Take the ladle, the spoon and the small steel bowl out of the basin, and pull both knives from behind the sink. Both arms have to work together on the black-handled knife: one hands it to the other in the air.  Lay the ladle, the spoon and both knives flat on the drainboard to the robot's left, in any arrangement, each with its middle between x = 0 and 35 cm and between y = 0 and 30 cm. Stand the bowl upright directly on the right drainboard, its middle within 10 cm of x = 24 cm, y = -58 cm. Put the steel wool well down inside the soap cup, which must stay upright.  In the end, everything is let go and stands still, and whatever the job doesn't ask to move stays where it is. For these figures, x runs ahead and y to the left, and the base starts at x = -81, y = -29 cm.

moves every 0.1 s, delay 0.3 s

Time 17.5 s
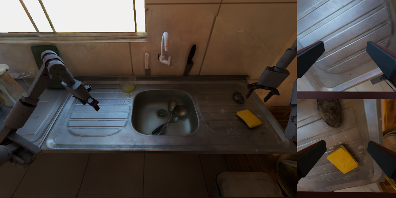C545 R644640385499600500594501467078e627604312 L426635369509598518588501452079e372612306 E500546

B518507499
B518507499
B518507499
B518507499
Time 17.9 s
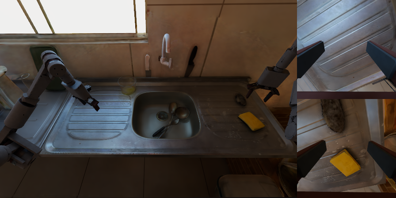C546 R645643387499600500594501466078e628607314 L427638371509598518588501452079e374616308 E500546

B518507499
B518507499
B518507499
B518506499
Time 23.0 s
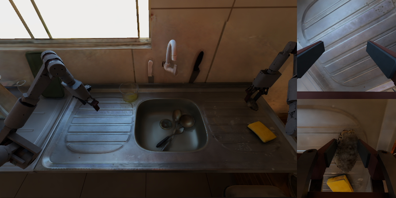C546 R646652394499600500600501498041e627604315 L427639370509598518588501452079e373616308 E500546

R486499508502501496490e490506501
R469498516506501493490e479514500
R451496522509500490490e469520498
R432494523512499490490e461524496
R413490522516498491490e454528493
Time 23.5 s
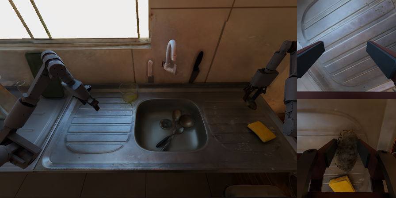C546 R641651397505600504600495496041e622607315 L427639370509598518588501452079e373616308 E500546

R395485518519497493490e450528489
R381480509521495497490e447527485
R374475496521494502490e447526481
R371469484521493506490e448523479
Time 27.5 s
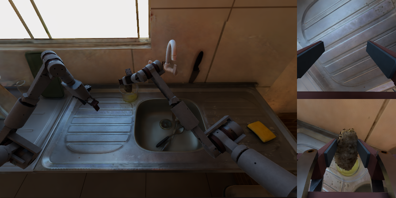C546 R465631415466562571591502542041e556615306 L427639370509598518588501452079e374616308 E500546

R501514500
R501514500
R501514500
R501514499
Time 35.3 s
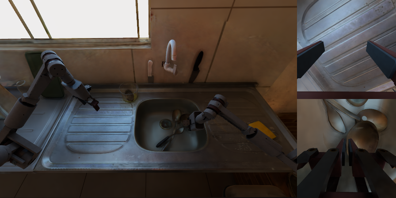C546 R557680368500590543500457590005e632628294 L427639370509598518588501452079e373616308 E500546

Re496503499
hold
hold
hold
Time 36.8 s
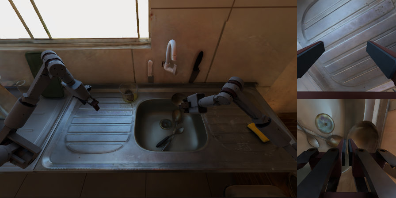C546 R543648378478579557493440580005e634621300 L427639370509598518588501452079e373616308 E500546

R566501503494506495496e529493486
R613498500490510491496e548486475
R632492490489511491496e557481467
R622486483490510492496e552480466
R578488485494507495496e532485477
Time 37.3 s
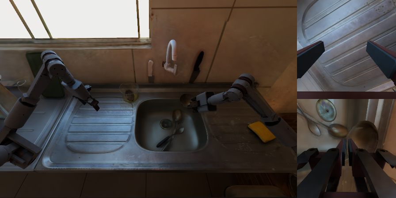C546 R568650377488585552495448585005e643621293 L426641371509598518588501452079e373618308 E500546

R531494494498503499496e513493490
R506498499
hold
hold
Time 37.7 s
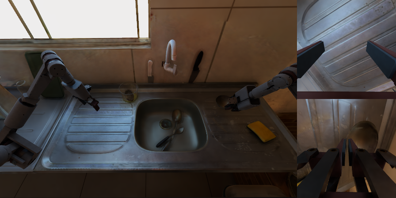C546 R603644372500590543500457590005e659613285 L427639370509598518588501452079e373616308 E500546

hold
R500505499
R500511498500501499496
R500513498
R499513498
R500507499
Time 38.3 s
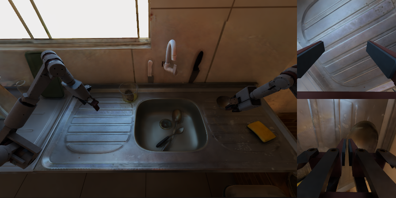C546 R604646372500590543500457590005e659614284 L427639370509598518588501452079e373616308 E500546

R500507499
R500509500e497507495
R500508500e497506496
R499505499
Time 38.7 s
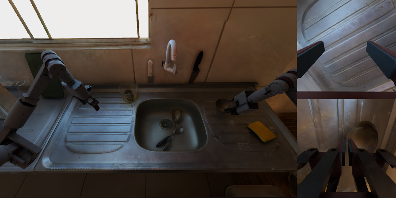C546 R604650371500590543500457590005e659615282 L427639370509598518588501452079e373616308 E500546

R500504499
R500503500500500500526
R500501500500500500526
R500499500500500500520
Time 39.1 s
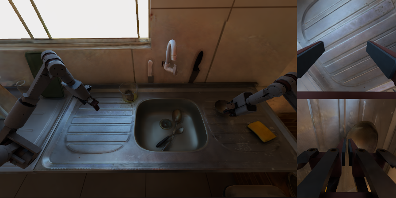C546 R603653371500590543500457590005e659617281 L427639370509598518588501452079e373616308 E500546

hold
hold
hold
hold
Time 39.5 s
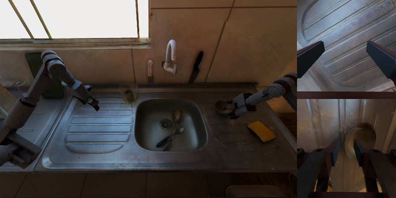C546 R603653371500590543500457590029e659617280 L427639370509598518588501452079e373616308 E500546

R500495498
R500489495
R500487494
R500487495
R500487495500500500527
R500487495500500500527
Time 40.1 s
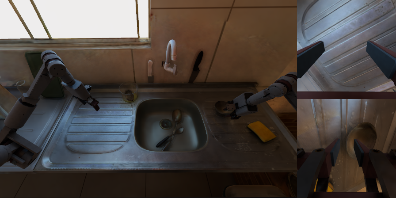C546 R603651369500590543500457590029e659616281 L427639370509598518588501452079e373616308 E500546

R500492497500500500517
R501498500
hold
hold
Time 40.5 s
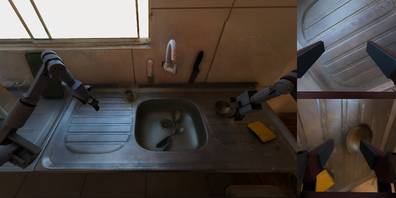C546 R603647367500591542500458591054e659615282 L427639370509598518588501452079e374616308 E500546

hold
L516504502499503499500e510500504
L558514506499508499500e535502512
L602522506500513499500e562502519
L625522499502517500500e575499519
L615514492504517501500e571494514
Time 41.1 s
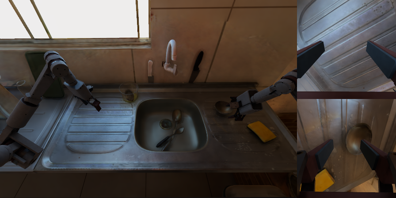C546 R603647367500591542500458591055e660615282 L433641371509598517587501450079e378616309 E500546

L576506491504512501500e548494507
L531501495502505500500e520497503
L506500499
hold
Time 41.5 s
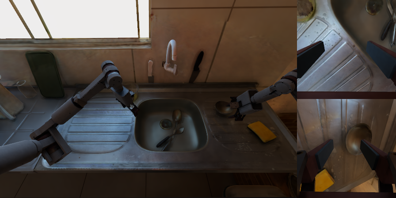C546 R604649366501591542501458591055e659617281 L483651370514597519571503430079e404618316 E500546

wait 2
L521517486497502502500e516504496
L565552452492508505500e551515484
L593569424490512506500e574521471
L575550433493510505500e561514473
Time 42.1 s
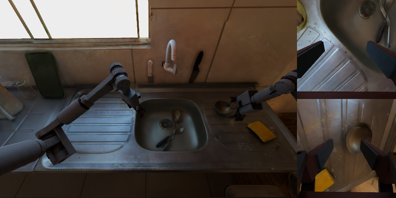C546 R604647367500591542500458591055e660615282 L485650369513597518571504430079e411616315 E500546

L531519470497504502500e526504488
L507502493
hold
hold
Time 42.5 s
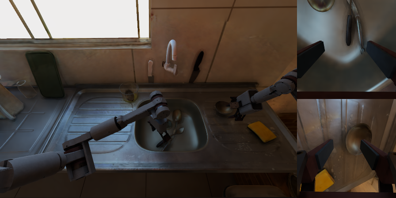C546 R603649366501591542501458591055e659617281 L514674345508599507560501420079e431624307 E500546

hold
L500505500500500500460
L500511501500500500460
L499513501500500500461
L499513500500500500480e504509489
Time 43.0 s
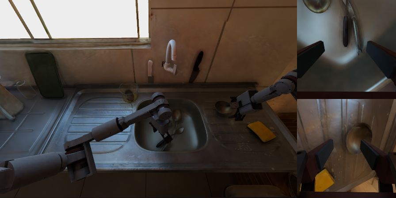C546 R604647367500591542500458591055e660615282 L515672344508599507561500421074e433622306 E500546

L499513500500500500495e505510487
L501513499
L501513499
L500513500
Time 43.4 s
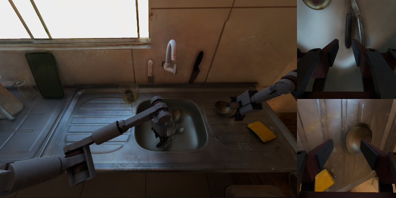C546 R604647367500591542500458591055e660615282 L514678345507599507561501421029e433624304 E500546

L499513500
L500512499e505508489
L500507499e507507489
L501507498
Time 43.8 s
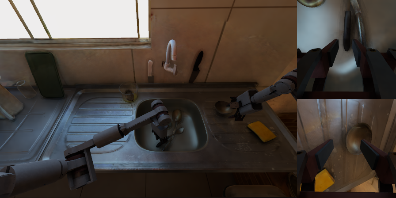C546 R604647367500591542500458591055e660615282 L515684345508599507561500421029e433627301 E500546

L501509499
L500507500
L500505500
L500505500
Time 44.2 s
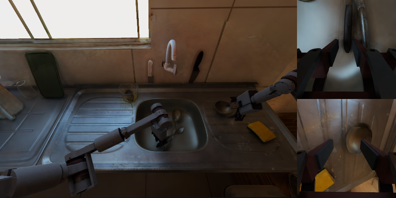C546 R604647367500591542500458591055e660615282 L515687345508599507561501421029e434629299 E500546

L500502499500501500471e504503494
L500500499500501500471e504502495
L501500499500499500484
L500500500500500500485
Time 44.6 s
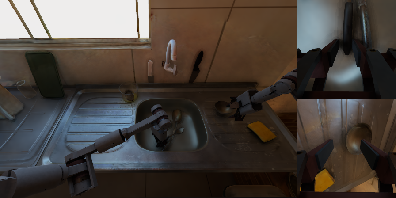C546 R604647367500591542500458591055e660615282 L514690346508599507560501420017e434630298 E500546

L500499500500500500485
L500499500500500500485
L501494500
L500488500
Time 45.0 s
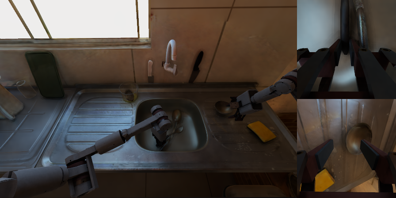C546 R604647367500591542500458591055e660615282 L515690345508599507561501421016e434630297 E500546

L500486500
L500486501
L501486501
L501485500
L500491500
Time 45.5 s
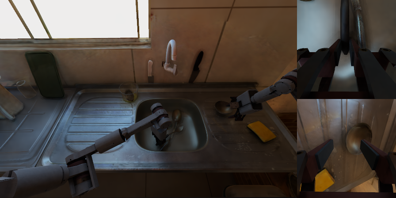C546 R604647367500591542500458591055e660615282 L514686345507599507561501420016e435630298 E500546

L500497501
hold
hold
hold
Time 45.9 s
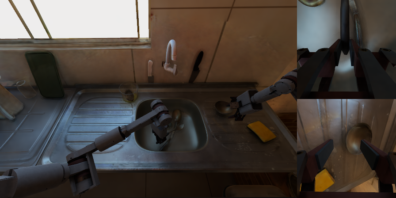C546 R604647367500591542500458591055e660615282 L514682345508599507561501420016e435628300 E500546

hold
L487486515501496500490e494495508
L454447550504486499490e475483526
L417401582509477496490e455468544
L444430555507485496490e468477529
L437419549509484495490e466472528
L416392550511480494490e457461533
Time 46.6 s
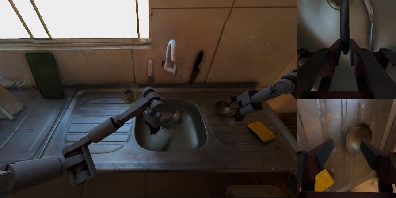C546 R604647367500591542500458591055e660615282 L501665359508599512571502430016e429624305 E500546

L433411538511485495490e466466526
L473463514505494498490e486486510
L495493503
hold
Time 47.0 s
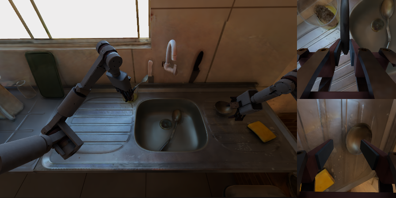C546 R603649367501591542500458591055e659617281 L467626382510595530588505453016e413613319 E500546

hold
hold
L481510496497496499490e489509494
L433535485491485498490e462529479
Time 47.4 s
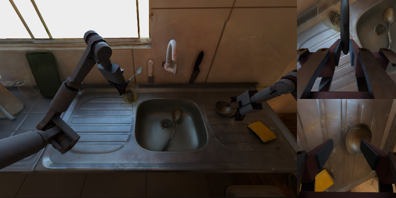C546 R603649366501591542500458591055e659617281 L466624382510595530589505454016e406613319 E500546

L383557467487473498490e434546459
L359561449486469501490e421548444
L369547444488472504490e427534443
L416526458493482504490e453518460
L466510482497493502490e481506483
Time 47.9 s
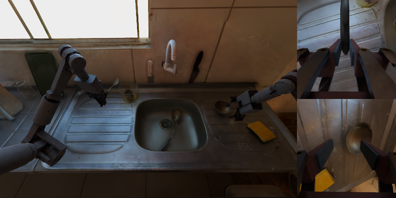C546 R604647367500591542500458591055e660615282 L432638372505598519598498481016e393620309 E500546

L494502496
hold
hold
hold
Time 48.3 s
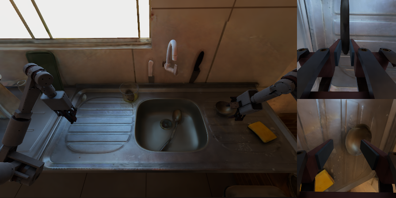C546 R603649366501591542500458591055e659617281 L402651359498600510600501502016e374631295 E500546

L502505502
L503511503
L501513502
L500513500
L500508499
L500507499
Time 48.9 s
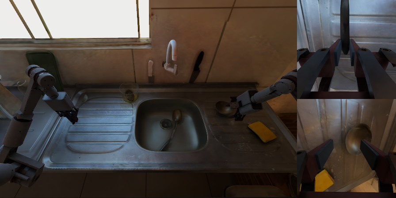C546 R603649367501591542500458591055e659617281 L403654360499599510600501502016e374632294 E500546

L500509500
L500508499
L499506500e505505495
L499505500e505505496
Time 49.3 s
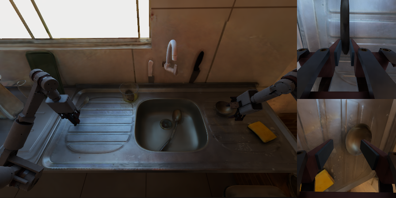C546 R603649367501591542500458591055e659617281 L403658359499599510600501502016e374634292 E500546

L501502499500500500526
L501500500501500500526
L500500500501500500520
hold
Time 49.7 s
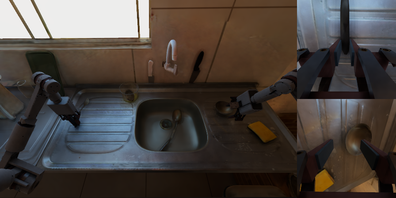C546 R603649367501591542500458591055e659617281 L402660359498600510600501502019e375635291 E500546

hold
hold
hold
L500494500
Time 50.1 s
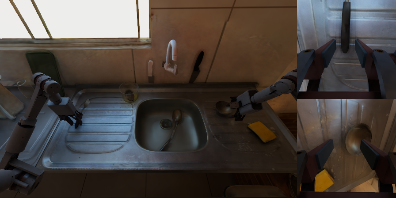C546 R603649367501591542500458591055e659617281 L402660359499599510600501502040e375635290 E500546

L500488500
L500486501
L500486501
L500486501
L500485501
L501491500
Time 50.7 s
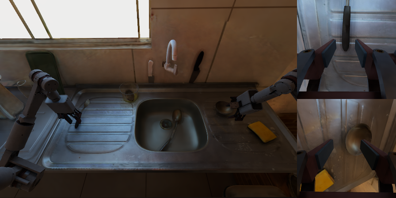C546 R603649367501591542500458591055e659617281 L402656359498599510600502502040e375634292 E500546

L501497501
L500500500
hold
hold
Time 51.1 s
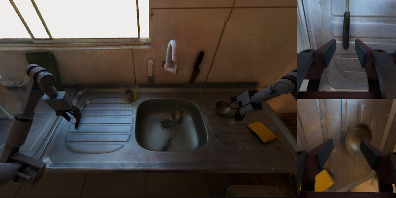C546 R603649367501591542500458591055e659617281 L402651360498599511600501502040e377632296 E500546

L533494516502502497500e516495513
L609476547509509490500e551483539
L667454559515515486500e576469553
L605466531510510492500e548478531
L562475512506507496500e529484517
L535487507503503498500e516491509
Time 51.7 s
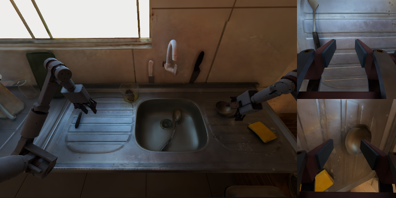C546 R603649366501591542500458591055e659617281 L433645372509598519599492494040e388628304 E500546

L511495501
hold
hold
hold
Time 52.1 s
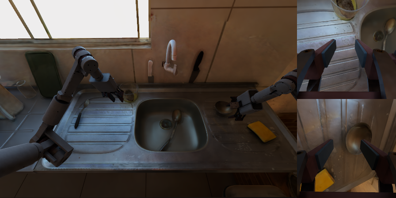C546 R603649367501591542501458591055e659617281 L460635378518595526598486484040e402621313 E500546

L510506499499502500500e504501499
L538523495498506500500e517504497
L571543487497511501500e532508494
L595557474496515502500e545508491
L606562463497516503500e551507488
L604560457500517503500e552505486
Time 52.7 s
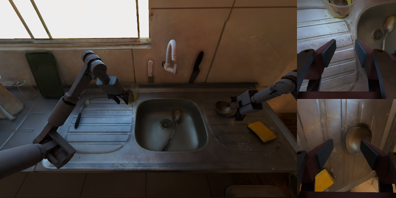C546 R603649367501591542500458591055e659617281 L470643377519595524597486479040e407622312 E500546

L593550453501517502500e548503485
L572537459502513502500e539500487
L542521475502508501500e523499492
L516507489500504500500e509500496
